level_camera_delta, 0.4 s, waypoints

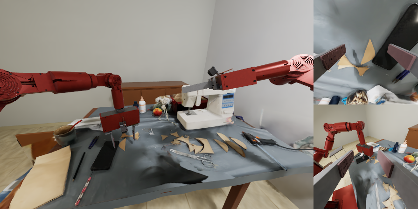R 109 99 381, -92 29 25, 31 19 93, 52. L -163 378 427, 0 100 0, -87 0 -50, 94. Base. Camera 426, 0 38 92, 100 0 0

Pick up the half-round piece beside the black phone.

R500500500500500500501 L498505498499500500445
